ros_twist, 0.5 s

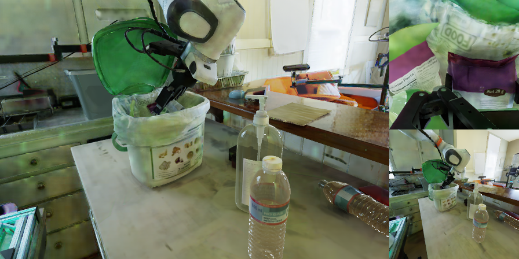R 480 178 190, -41 51 -76, 73 68 7, 67. Camera 286 -507 368, 37 87 -34, 91 -41 -4

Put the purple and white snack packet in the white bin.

twist: {linear: {x: 0.000, y: 0.000, z: -0.028}, angular: {x: 0.00, y: 0.00, z: 0.00}}
gripper: {position: 0.067}
